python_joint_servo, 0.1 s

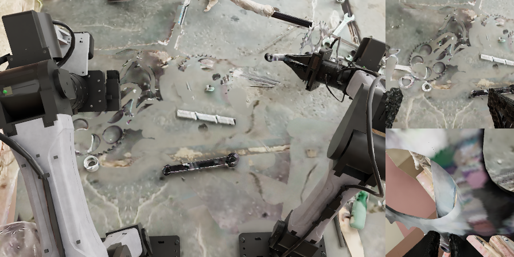R joints -27 119 73 -13 -70 73, 455 -225 111, 59 75 -30, -64 21 -74, 13. L joints 13 77 98 -84 7 12, 277 218 310, 46 0 -89, 0 -100 0, 94. Camera -12 27 865, 35 0 -94, -3 -100 -2
right.servo_j([-0.477, 2.072, 1.269, -0.218, -1.229, 1.266])
right.gripper.move(0.013)
left.servo_j([0.233, 1.352, 1.715, -1.465, 0.117, 0.203])
left.gripper.move(0.094)

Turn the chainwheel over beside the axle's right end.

right.servo_j([-0.473, 1.993, 1.193, -0.034, -1.307, 0.980])
right.gripper.move(0.000)
